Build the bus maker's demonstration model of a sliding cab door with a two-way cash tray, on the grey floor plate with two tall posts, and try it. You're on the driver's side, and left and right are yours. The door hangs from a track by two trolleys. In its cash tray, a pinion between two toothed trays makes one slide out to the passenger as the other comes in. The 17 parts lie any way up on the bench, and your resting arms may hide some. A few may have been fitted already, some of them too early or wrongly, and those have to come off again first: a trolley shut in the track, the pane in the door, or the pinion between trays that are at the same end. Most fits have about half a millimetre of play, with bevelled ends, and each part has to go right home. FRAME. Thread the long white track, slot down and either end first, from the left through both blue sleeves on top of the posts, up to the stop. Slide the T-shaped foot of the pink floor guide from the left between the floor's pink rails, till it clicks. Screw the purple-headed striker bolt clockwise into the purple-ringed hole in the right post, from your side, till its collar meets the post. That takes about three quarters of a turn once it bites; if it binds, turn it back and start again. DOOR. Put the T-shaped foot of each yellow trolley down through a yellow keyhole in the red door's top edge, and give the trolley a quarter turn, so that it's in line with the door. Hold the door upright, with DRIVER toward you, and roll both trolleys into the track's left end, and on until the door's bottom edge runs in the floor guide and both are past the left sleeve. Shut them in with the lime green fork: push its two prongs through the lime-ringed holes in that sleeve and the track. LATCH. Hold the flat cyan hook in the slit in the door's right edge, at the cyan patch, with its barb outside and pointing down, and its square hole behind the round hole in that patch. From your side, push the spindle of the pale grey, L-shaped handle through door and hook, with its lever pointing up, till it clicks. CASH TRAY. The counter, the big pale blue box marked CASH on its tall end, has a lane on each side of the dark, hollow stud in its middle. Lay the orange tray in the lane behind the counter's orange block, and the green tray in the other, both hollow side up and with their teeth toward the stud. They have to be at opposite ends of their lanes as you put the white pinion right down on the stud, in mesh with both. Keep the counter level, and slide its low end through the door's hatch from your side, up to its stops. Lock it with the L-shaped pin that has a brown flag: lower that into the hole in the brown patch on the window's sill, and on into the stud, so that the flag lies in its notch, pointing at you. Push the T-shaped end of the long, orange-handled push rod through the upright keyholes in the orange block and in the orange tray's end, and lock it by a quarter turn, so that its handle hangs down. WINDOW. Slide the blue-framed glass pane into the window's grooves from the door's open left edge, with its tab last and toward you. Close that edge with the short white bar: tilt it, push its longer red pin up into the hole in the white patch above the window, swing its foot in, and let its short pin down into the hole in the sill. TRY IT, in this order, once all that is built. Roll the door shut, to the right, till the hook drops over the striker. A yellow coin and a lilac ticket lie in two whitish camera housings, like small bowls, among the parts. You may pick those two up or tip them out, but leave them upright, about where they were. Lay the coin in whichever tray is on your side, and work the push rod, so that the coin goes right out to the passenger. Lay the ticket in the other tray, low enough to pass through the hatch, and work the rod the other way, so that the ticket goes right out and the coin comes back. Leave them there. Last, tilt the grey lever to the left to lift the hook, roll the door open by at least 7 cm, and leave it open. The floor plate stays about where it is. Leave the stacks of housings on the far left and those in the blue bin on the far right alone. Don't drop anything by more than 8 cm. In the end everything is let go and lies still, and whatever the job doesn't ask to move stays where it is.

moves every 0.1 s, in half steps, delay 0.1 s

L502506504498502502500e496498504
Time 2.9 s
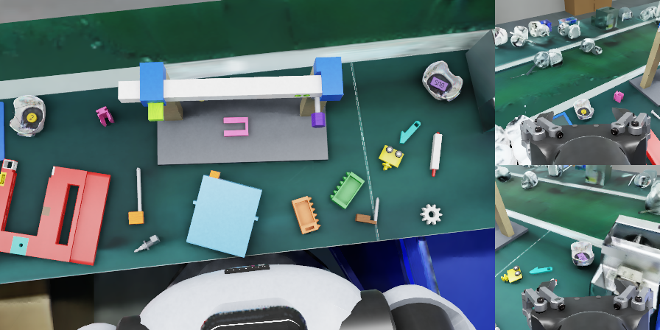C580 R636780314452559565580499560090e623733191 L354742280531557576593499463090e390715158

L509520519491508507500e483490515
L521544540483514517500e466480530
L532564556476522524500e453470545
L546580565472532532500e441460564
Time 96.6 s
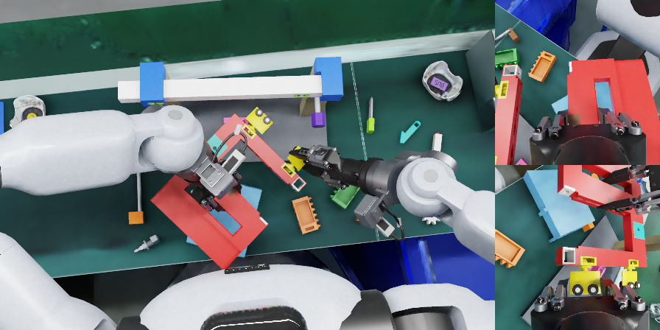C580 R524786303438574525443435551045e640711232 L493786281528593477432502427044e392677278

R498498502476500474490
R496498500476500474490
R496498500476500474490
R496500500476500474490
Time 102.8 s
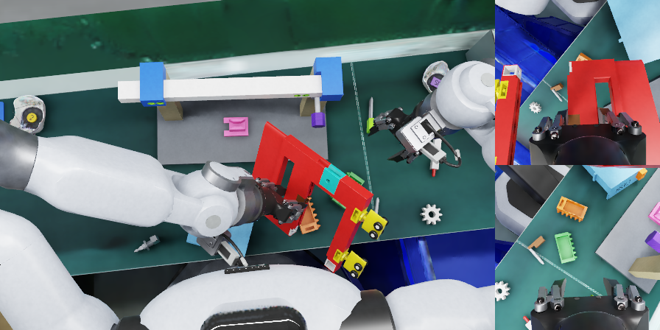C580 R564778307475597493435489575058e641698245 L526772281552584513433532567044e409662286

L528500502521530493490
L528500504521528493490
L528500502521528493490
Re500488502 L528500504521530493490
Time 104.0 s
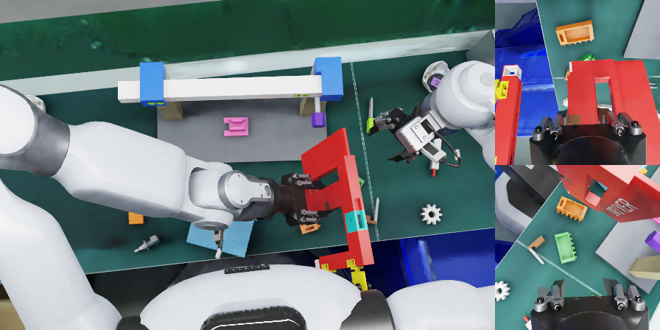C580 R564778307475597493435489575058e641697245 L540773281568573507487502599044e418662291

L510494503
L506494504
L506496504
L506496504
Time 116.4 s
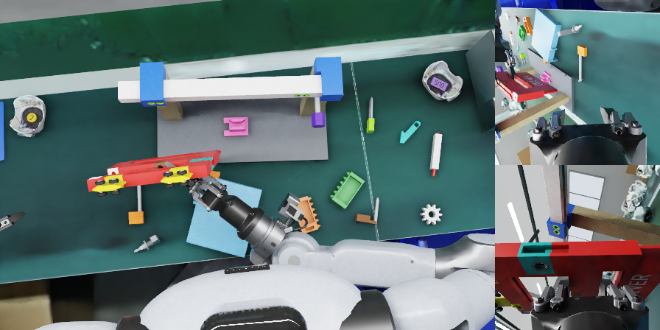C580 R458763299422483561504595531044e606760245 L392774273566556549439579492056e374651216

R405526544497516508490
R442520526498508504490e423542477 Le500500500
R481510509e475512490 Le500500500
R465516520498508502490
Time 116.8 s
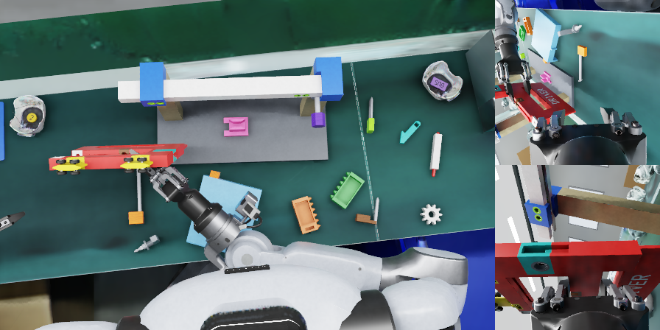C580 R446767305427482566503595530044e586772241 L392774273566556549439579492056e374651216

R427526539492506505490
R410536552484504505490
R433550568476502502490
R443554570470496502490e435512508
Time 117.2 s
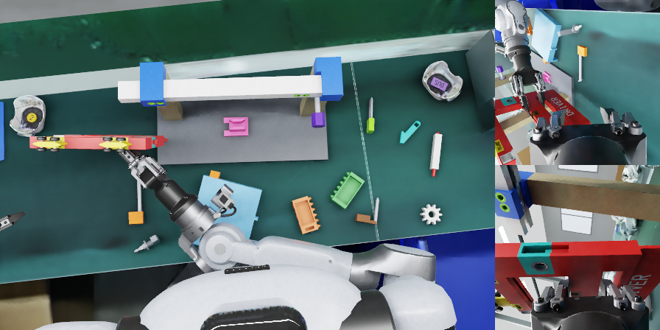C580 R432774315430487570500598518044e574776243 L392774273566556549439579492056e374651216

R464546562474494502490e459506511
R476534552478496502490
R486522533486496501490
R489510521492498499490
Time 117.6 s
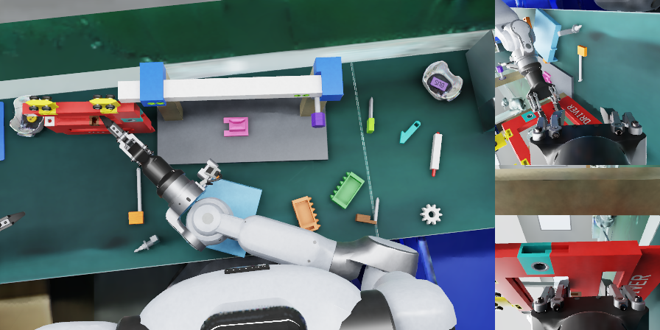C580 R426782325427498568499600502044e567777245 L392774273566556549439579492056e374651216

R493504508
R494498500e497498512
R494498498e499498510
R494496496
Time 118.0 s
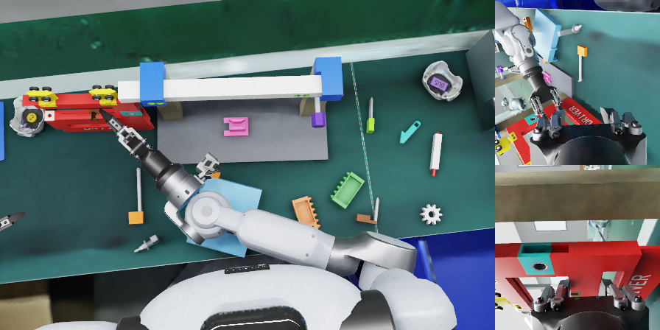C580 R426783327427499568499600500044e567777247 L392774273566556549439579492056e374651216

R496500496
R496498496
R496498496
hold
hold
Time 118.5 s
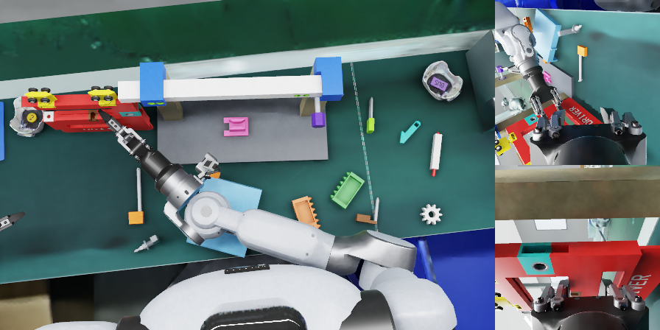C580 R425783326427499568499600500044e567776247 L392774273566556549439579492056e374651216

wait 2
R502498500
R506496500
R512496501
R514500501
R516502501
R516500503e517494509
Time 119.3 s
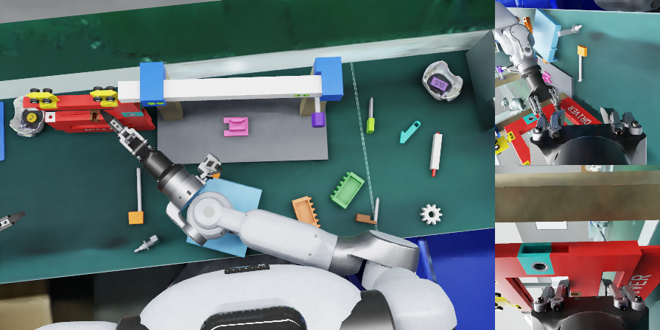C580 R427782326427499568499600501044e569776248 L392774273566556549439579492056e374651216

R516500503e517494511
R514498501
R514498499
R514498501
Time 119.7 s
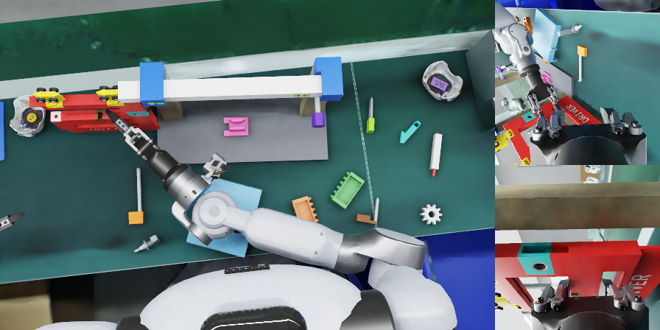C580 R430782326427499568500600501044e571775249 L392774273566556549439579492056e374651216

R514500501
R516500501
R518500503
R516498503
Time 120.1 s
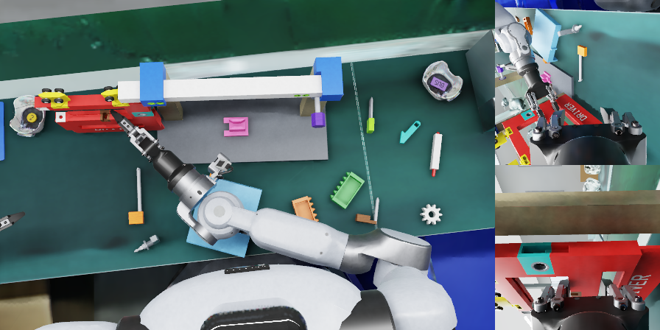C580 R432782326427500568500600500044e574775248 L392774273566556549439579492056e374651216

R518498503
R500500500
R500500500500500500490
hold
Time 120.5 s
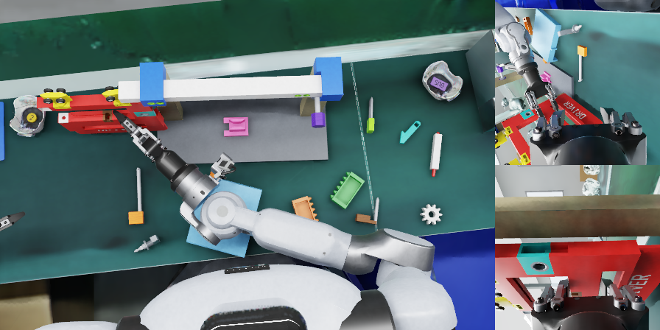C580 R433782326427500568500600500044e575775248 L392774273566556549439579492056e374651216

hold
hold
hold
R504500504500502502490
R504498506
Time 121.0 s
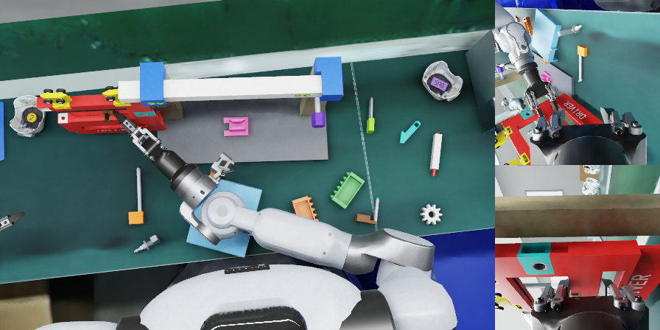C580 R433782326426500568500600500044e575775248 L392774273566556549439579492056e374651216

R510498507
R514500505
R518498505
R516498507
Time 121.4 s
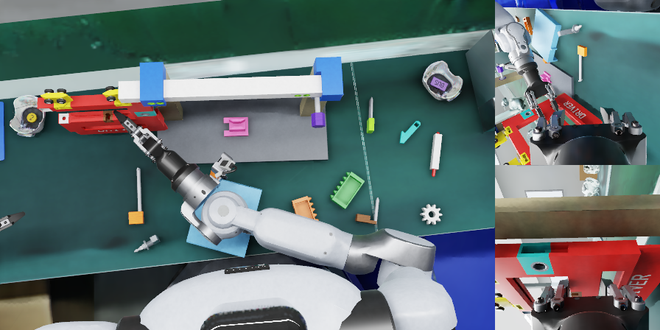C580 R434783326426500568500600500044e575775248 L392774273566556549439579492056e374651216

R518498507
R520498507
R500500500500500500490
R500500500
